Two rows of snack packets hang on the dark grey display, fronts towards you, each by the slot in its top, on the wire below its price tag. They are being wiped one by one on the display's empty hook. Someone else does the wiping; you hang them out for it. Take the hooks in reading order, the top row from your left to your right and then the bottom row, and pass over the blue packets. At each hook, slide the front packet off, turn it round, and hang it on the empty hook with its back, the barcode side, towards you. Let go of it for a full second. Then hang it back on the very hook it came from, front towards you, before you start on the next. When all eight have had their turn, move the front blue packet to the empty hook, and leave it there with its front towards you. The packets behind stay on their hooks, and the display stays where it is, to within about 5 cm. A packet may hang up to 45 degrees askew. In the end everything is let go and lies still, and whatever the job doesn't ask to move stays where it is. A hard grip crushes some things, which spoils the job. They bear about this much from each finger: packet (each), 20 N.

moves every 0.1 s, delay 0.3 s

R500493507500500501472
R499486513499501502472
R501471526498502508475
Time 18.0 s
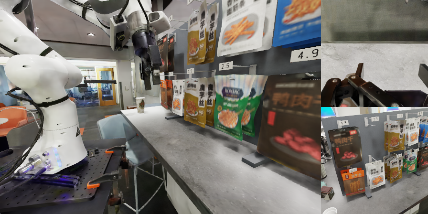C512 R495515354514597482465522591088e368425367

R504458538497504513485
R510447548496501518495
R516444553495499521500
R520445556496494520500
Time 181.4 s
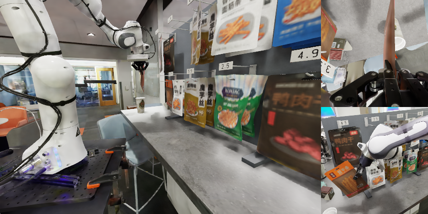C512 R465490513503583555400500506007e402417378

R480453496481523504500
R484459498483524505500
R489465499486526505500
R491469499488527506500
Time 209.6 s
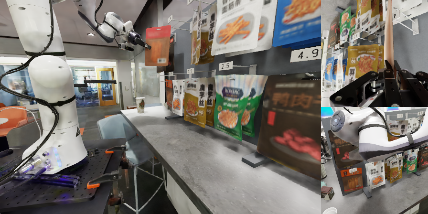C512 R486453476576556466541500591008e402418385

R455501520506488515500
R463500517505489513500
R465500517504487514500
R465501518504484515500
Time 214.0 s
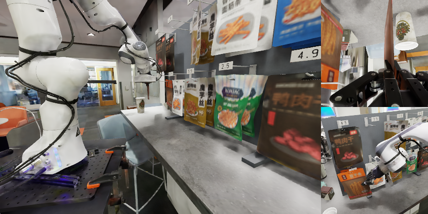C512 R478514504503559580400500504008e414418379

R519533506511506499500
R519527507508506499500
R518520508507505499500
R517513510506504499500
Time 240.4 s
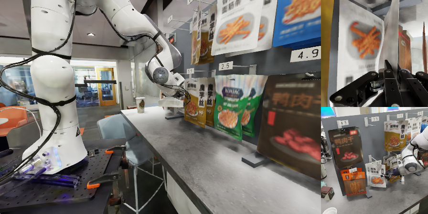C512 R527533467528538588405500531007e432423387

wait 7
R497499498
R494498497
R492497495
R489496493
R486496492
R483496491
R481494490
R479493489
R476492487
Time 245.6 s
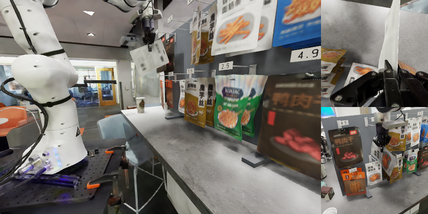C512 R487458466503600503452499587007e402417381

R518476509501529493500
R518479508501529491500
R518481507500528489500
R519483507500527487500
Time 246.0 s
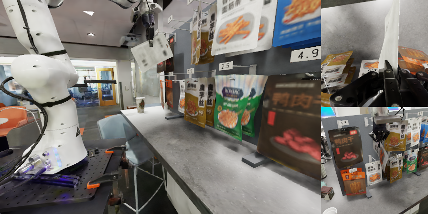C512 R489452469508600503474499597007e406417383

R520485507500526485500
R520487507500525483500
R520489507499525482500
R519491506498523481500
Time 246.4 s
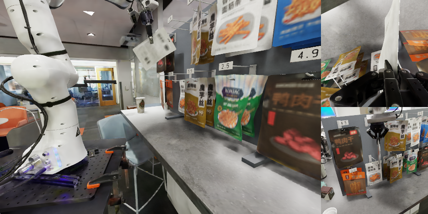C512 R491447471521598498502501600007e406418384

R519493505497522480500
R519495505497520479500
R519497504496519478500
R518500502494517478500
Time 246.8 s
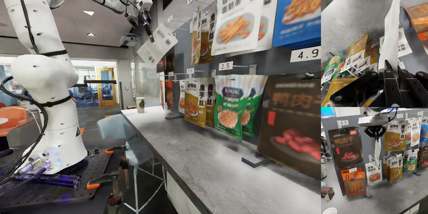C512 R493445472535593490522502598007e405418385

R516502501492516478500
R514504499491515478500
R514505498490514477500
R514507497489512477500
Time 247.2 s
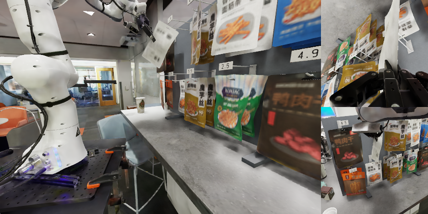C512 R496444473552582477538501592007e406418387

R513508497489510477500
R513510497488507476500
R514511496488505476500
R518509499490503480500
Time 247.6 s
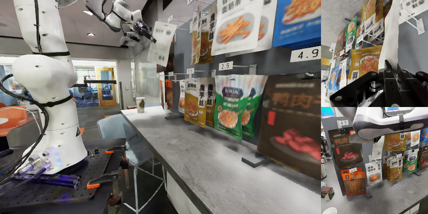C512 R498446472567563460550502586007e409419390

R521507501492502484500
R519503502495502489500
R519500504498502493500
R517498505500502496500
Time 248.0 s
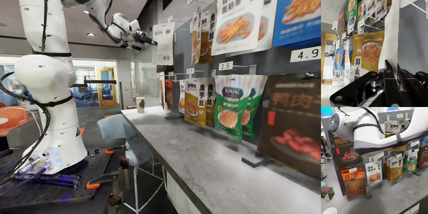C512 R501449472576543452553502585007e413420392

R516497505501501497500
R516496506
R516496506
R517496507
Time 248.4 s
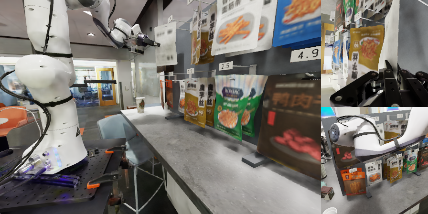C512 R504450472578538451553502585007e416420393

R517497507
R514497506
R511497504
R509497503
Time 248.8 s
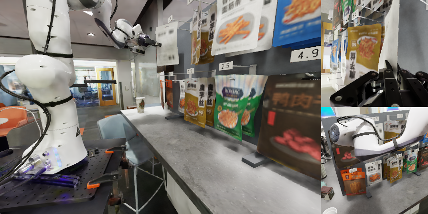C512 R507450474579537451552501585007e418421394

R508496502
R508496501
R508496501
R507498501
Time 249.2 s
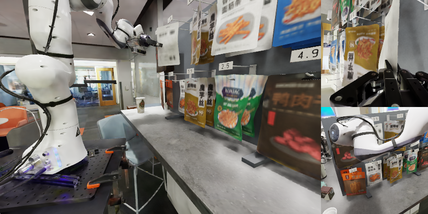C512 R507450474579538451552501585007e419421394

R505499502
R503500502
hold
hold
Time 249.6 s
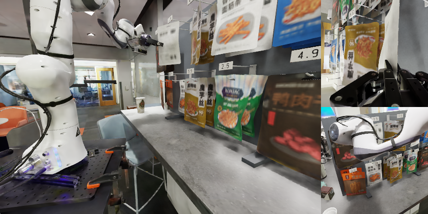C512 R509449474578537450553500585007e421422395

R498499499
R498499499
R499499498
R499499498
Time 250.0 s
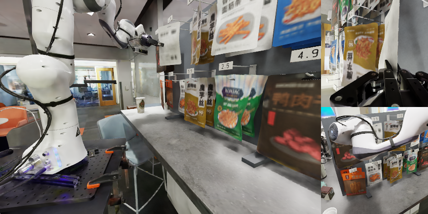C512 R510449475578538450554499584007e422422396

R499499498
R499499498
R499499498
R499499498
R499499498
R499499498
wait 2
R500501498
R500502498
R500502499
hold
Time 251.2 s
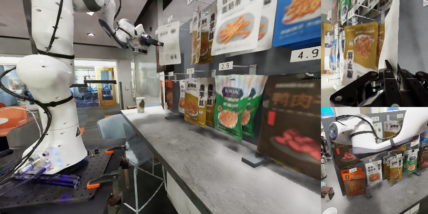C512 R509449475578537451554499584007e421422395

hold
hold
hold
R504501501
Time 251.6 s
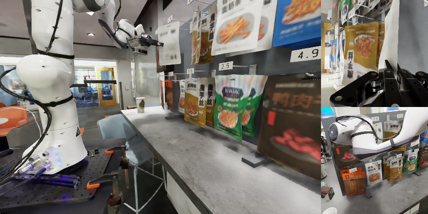C512 R509449474578537450554500584007e421422395

R507501503
R511501505
R513501507
R515501510
R517501514
R515501515
R515503516
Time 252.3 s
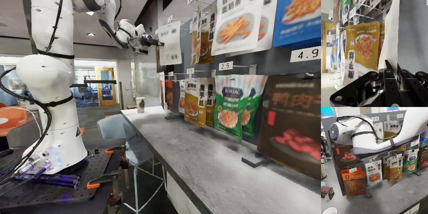C512 R511449473578537449555500584007e422422395

R514504516
R513503516
R513505516
R512506516
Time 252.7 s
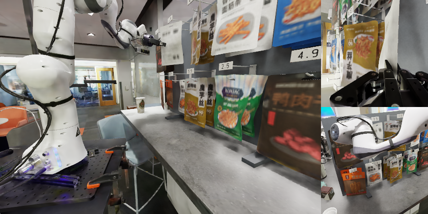C512 R513450474578537449555499584007e423423396

R511505515
R509504515
R507502514
R506501513
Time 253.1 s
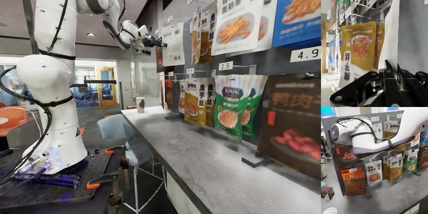C512 R516451474578537449555500584007e425424397

R506501513
R506501513
R505502512
R504503509
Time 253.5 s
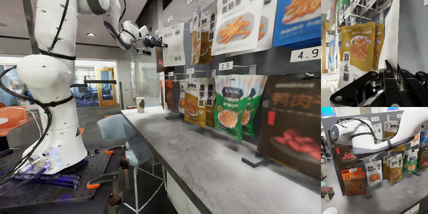C512 R516451475578537449555500584007e426424397

R502502504
hold
R499500498
R498499497
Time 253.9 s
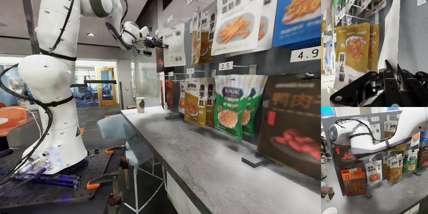C512 R518452478579537451553499585007e428425399

R498499497
R498499497
R498499497
R498499498
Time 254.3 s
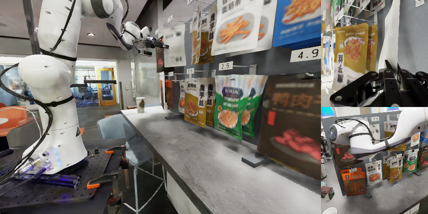C512 R518452479579538451553499585007e429426399

R498499498
R498499498
R499499499
R499499499500500500540
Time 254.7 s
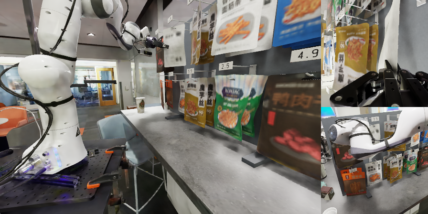C512 R518452478578537450554500584007e429426399

R499499499500500500540
R499500499500500500540
R499500499500500500540
R499500499500500501532
R499501499500500501523
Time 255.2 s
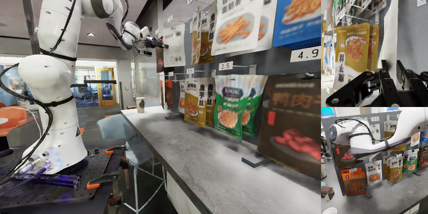C512 R518452478578537450554500584024e429426399

R499501499500500501513
hold
hold
hold
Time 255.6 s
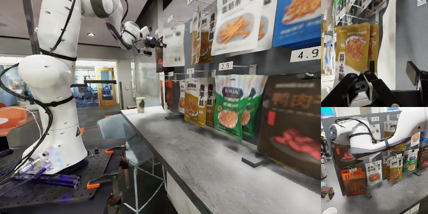C512 R517451478578538450554500584058e428425399

hold
hold
hold
hold
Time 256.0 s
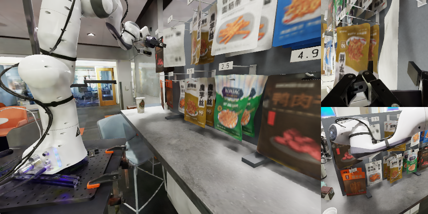C512 R517452478578538450554500584060e428425399

hold
hold
hold
hold
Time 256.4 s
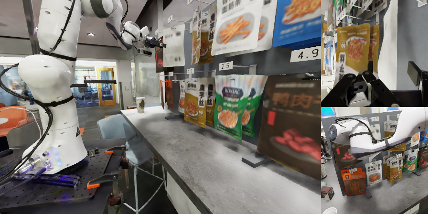C512 R517452478578538450554500584060e428425399

hold
hold
hold
hold
hold
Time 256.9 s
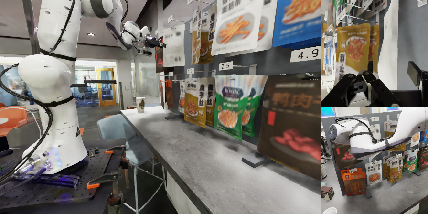C512 R517452478578538450554500584060e428425399

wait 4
R501500500500500500462
R500500500500500500462
R500500501500500500465
R500500501500500500475
R500500501500500500484
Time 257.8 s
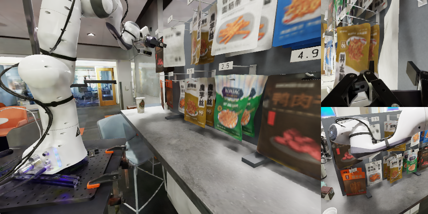C512 R517452478578538450554500584046e428425399

R500500501500500500494
hold
hold
hold
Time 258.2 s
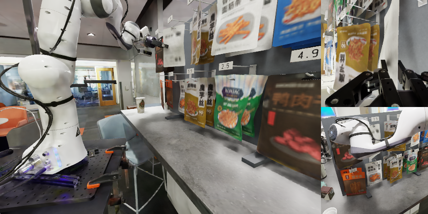C512 R517452478578538450554500584021e428425399

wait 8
R500500501500500500493
R500500501500500500493
R500500501500500500495
hold
hold
hold
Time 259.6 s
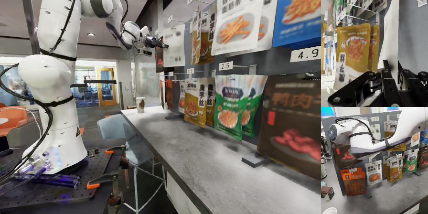C512 R517452478578538450554500584014e428425399

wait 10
R500500499500500499493
R500500499500500499493
R500500499500500499495
hold
hold
hold
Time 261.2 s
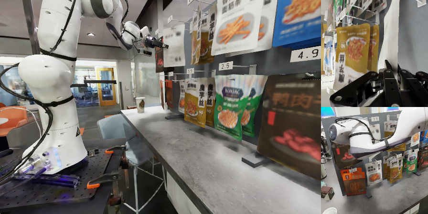C512 R517452478578538450554500584007e428425399

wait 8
R497498499
R494496498
R489494496
R483493493
R476493490
R470494487
R466496485
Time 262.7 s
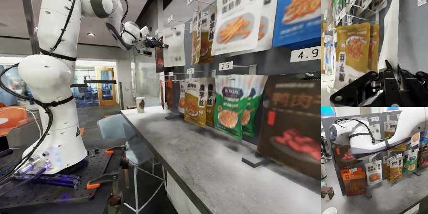C512 R517451478578537450554500584007e428425399

R466497483
R468497483501500502500
R472496485502500504500
R480494491506498510500
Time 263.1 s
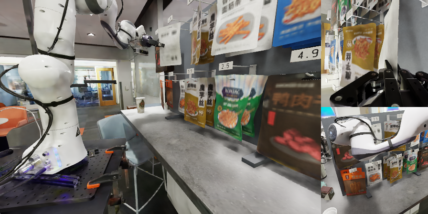C512 R510450476578537450554500584007e422423397

R488493496510497515500
R495491499512494520500
R499488501513492522500
R501487503512489523500
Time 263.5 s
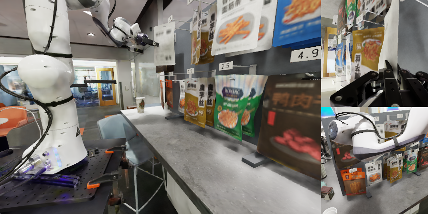C512 R501450472575544451555499584007e414420392

R500487504512487523500
R499490504511485523500
R499491504511483522500
R498492503509481521500
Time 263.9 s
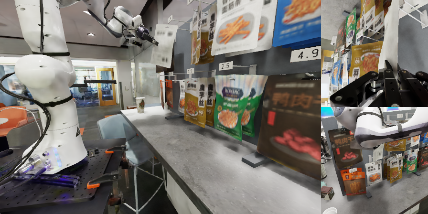C512 R501449472566565463549500587007e409419389

R498493503509480521500
R497495502507479520500
R497497502506478519500
R497499501505477518500
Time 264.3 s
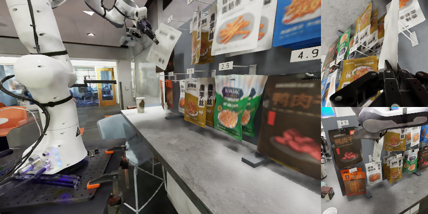C512 R500448471553582479536501593007e405418385

R496500501505476517500
R496502501504475516500
R495503500503474515500
R494505500502473513500
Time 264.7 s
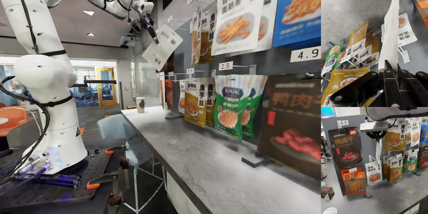C512 R500449469539592491517502598007e403417383

R493507499501472513500
R491510497500472511500
R490512496500472511500
R489514495499471509500
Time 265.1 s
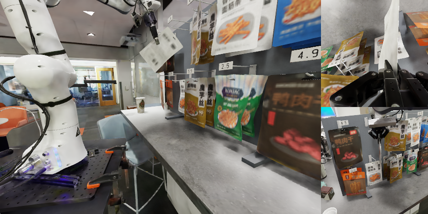C512 R500450468528596500496501600007e404417382

R488515493499471508500
R488517492499470507500
R488518491499470505500
R488520491500470503500
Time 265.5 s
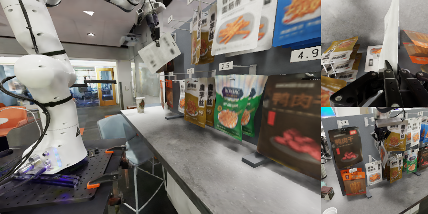C512 R500455465518598504471501596007e405417381

R489522492501470502500
R490524493503470500500
R491526493504470498500
R492528492506470496500
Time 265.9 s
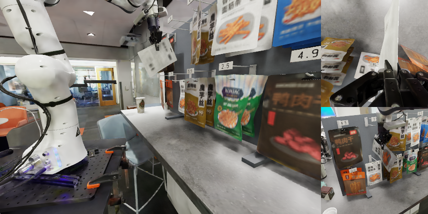C512 R498461462510599505446502584007e403417379

R492530492508471495500
R493533491510472494500
R493535491511473494500
R494537492514474493500
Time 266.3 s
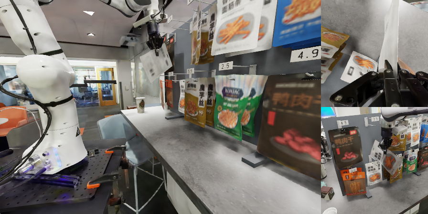C512 R497470458508599509424500565007e399417376

R494539493516475492500
R496540494519477492500
R497542495520478491500
R498542497522481492500
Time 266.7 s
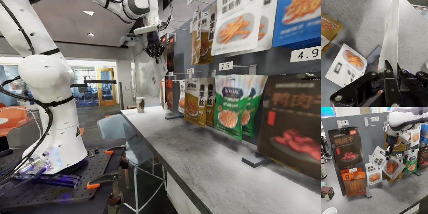C512 R497482455508597521410499544007e393417371

R500542498524484492500
R499528500518489493500
R502526501518492493500
R504525504520492493500
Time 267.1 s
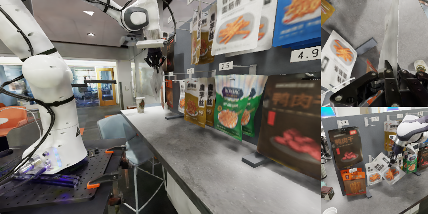C512 R497498452507590543403497522007e391418364

R506527507522494493500
R509531505522495494500
R513533506521497494500
R515532508520499494500
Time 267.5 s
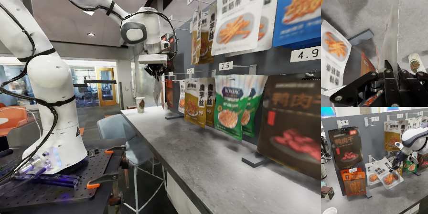C512 R497508452506579561401497514007e394418360

R519532509520501494500
R521531510520502494500
R524532512521504493500
R526531514521505493500
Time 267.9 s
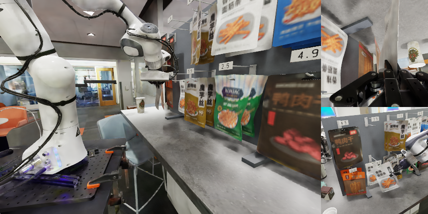C512 R498517452507565576401497512007e401418359

R524523512515504494500
R527517513510504494500
R529509515508503495500
R531503517507502495500
